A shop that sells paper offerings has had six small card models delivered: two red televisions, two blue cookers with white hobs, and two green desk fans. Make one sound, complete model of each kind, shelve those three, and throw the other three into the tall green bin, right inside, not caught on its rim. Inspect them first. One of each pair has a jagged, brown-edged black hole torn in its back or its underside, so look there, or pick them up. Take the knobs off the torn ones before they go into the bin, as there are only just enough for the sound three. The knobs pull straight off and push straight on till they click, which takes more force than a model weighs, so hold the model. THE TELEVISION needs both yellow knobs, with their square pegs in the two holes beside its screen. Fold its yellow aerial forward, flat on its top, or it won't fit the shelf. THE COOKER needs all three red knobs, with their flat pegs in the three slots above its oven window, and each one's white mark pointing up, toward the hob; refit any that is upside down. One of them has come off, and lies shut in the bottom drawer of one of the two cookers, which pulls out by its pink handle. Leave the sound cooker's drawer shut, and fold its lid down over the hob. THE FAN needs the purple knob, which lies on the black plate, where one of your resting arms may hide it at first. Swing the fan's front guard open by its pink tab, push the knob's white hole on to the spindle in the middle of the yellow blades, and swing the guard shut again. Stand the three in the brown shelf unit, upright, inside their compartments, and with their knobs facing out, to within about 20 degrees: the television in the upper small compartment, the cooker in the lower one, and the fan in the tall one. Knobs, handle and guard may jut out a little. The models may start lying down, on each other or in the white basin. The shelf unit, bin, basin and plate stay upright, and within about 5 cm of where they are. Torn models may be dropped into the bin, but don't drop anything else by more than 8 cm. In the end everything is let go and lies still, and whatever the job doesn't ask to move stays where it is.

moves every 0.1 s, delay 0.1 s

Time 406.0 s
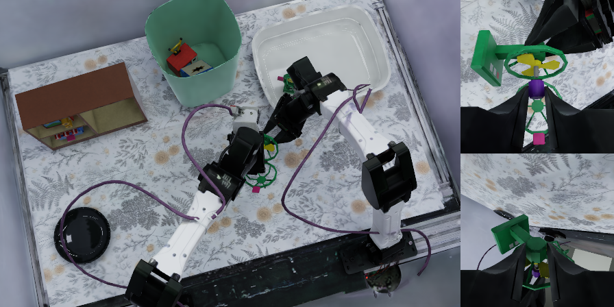C576 R531820335443580482573539444028 L524807320536576554593470480020

L496495494
L497497496
L498498497
L498500499
L499502501
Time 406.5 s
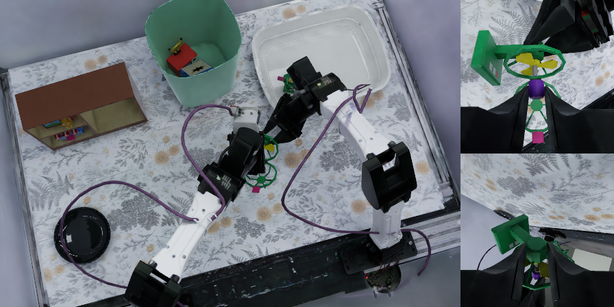C576 R531820335443580482573539444028 L524806320536575555593470480020

L499502501
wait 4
L500502501
L500503502
L500504503
L501505503
L501506504
L501507504
L502507505
L502508505
L502508505
L502508505
L501508506
L502508506
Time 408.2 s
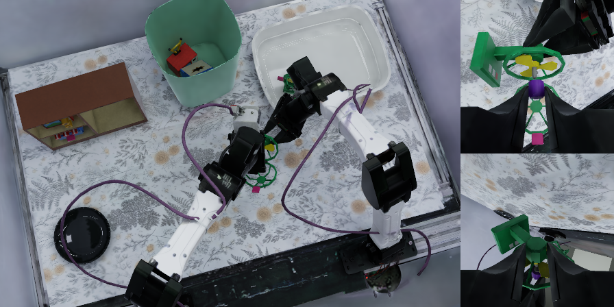C576 R531820335443580482573539444028 L524806321536576555593470480020

L502508507
L502508507
L502508509
L502509510
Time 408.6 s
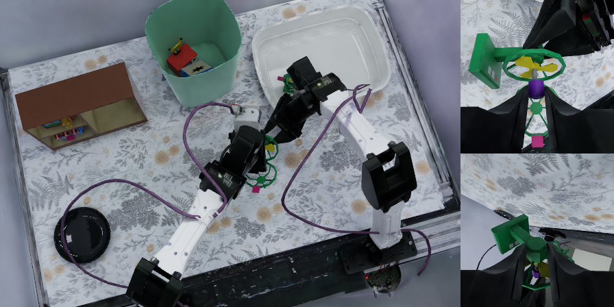C576 R531820335443580482573539444028 L525807321536576554593470480020

L503510511
L503511512
L502510512
L503511514
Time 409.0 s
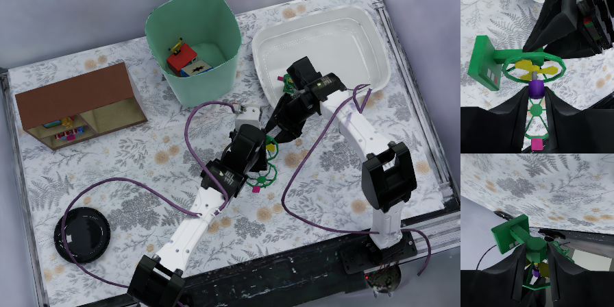C576 R531821336444581483573539444028 L525808322536576554593470480020

R499498499 L503511516
R498498498 L503512517
R498498498 L504512517
R498498499 L503510513
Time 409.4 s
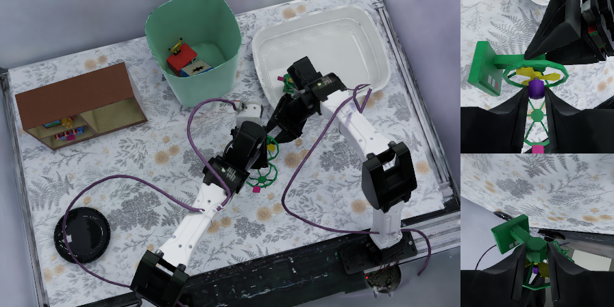C576 R531821335444581482573539444028 L526810324535577554594471481020

R499499499 L502508511
R499499499 L501507509
L501507509
L502507509
L502507509
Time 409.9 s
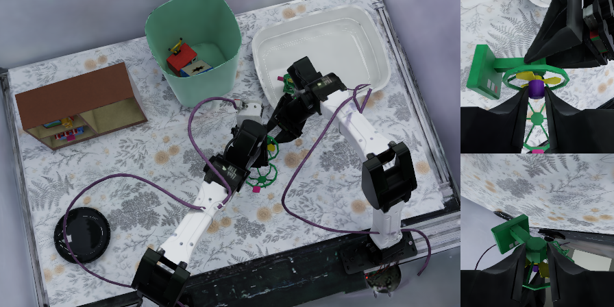C576 R531821336443581483573539444028 L526810325535577554594471481020

L502506508
R499498498 L502506507
R499498498 L502506507
R499498498 L501503503
R499498498 L500500500500500500490
R499498498 L500500500500500500516
R499498498 L500500500500500500516
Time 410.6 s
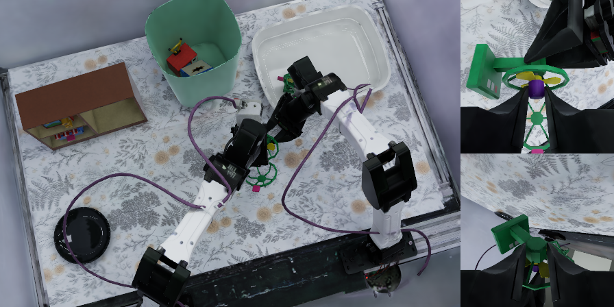C576 R531821336443581483573540444028 L526810326535577554594470481020

R499498498 L500500500500500500515
R502502503 L499501500
R502502503
R502502503
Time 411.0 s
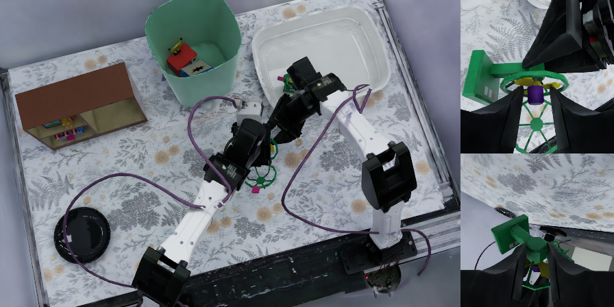C576 R530820335441579481572540444028 L526810326535576554593470481035

R502502503
R502502503 L497497494
R502502503 L495493489
R502502503 L492487480
R502502503 L489481471
R502502503 L486475463
R502502504 L485472457
R502502505 L485475454506497500500
R501501504 L485482450512493500500
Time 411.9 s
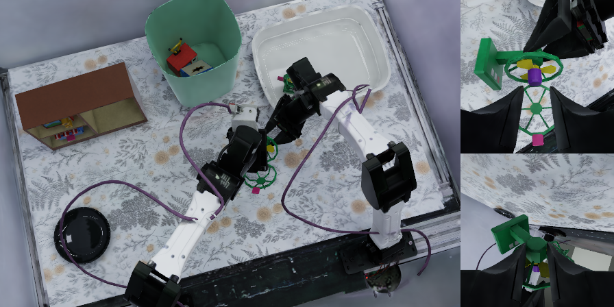C576 R531820335443580481573539444028 L523802319537573557593469480035

R501500503 L485489449517490500500
R500500502 L487483457523488498500
L489484468526486496500
L489489474526485496500
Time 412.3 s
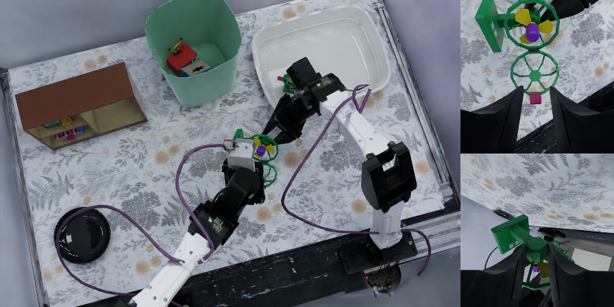C576 R531821335443580481573539444028 L521801304535566567594472479035

L490494485520487497500
L492501491517488497500
L493504495516489497500
L493510492515489497500
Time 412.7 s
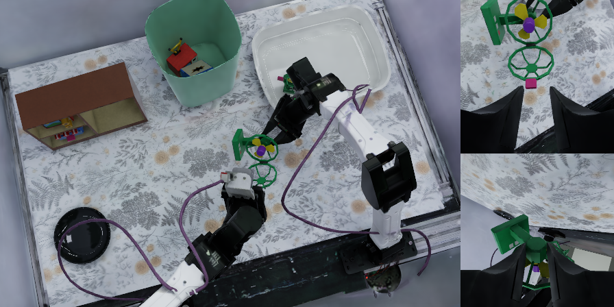C576 R531821335443580481573539444028 L520801298530550581595473481035

L494505492511492497500
L494501497510492497500
L494498500509493496500
L493503498509493497500
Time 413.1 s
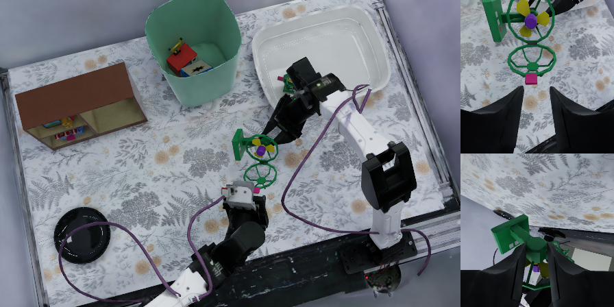C576 R531821335443580481573539444028 L521803296527542587595473483035

L493506496506495499500
L494506495505495499500
L494505497505495499500
L495510496505495499500
